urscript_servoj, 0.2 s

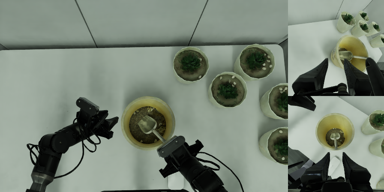R joints 35 82 -73 -1 57 0, 300 -116 246, 40 26 -88, 55 -84 0, 31. L joints -16 101 -82 -42 46 35, 415 73 206, 33 -62 -72, -55 -74 38, 40. Camera 327 -33 1146, 16 -1 -99, -8 -100 0
servoj([0.6072, 1.4370, -1.2732, -0.0122, 0.9998, 0.0070]) # right
rq_move(176) # right
servoj([-0.2737, 1.7657, -1.4284, -0.7337, 0.7961, 0.6041]) # left
rq_move(154) # left

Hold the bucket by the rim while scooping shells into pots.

halt
